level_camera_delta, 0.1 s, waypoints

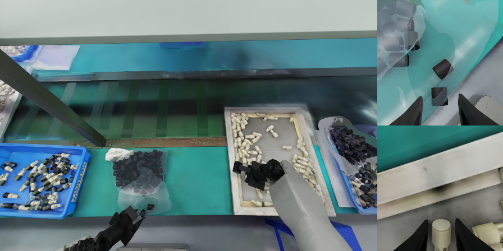R 248 786 130, -20 98 7, 33 0 94, 29. L -212 758 -19, 45 77 46, 71 0 -70, 39. Camera 806, -2 89 45, 100 2 0

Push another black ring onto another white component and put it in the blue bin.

R500500501499499500501 L498503504501499500501
